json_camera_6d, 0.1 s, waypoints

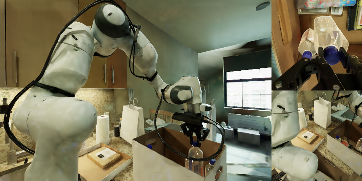R 307 272 562, 11 99 7, -62 2 78, 30. Camera 547, -2 -100 0
{"arm": {"position": [0.307, 0.272, 0.562], "rotation": [-0.775, 0.128, -0.618, -0.622, 0.017, 0.783], "gripper": 0.030}}

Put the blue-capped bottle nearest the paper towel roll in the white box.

{"arm": {"position": [0.319, 0.305, 0.568], "rotation": [-0.757, 0.184, -0.627, -0.636, 0.015, 0.772], "gripper": 0.000}}
